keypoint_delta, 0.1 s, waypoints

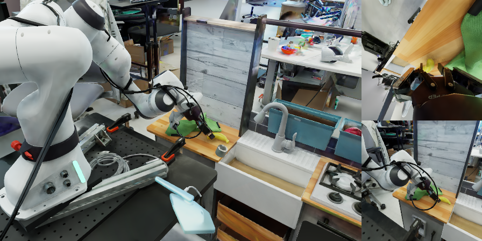R 130 698 996, 62 78 -11, -10 21 97, 50. Camera 722, 0 53 85, 100 0 0

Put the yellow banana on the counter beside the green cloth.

R498501500501501506501499497
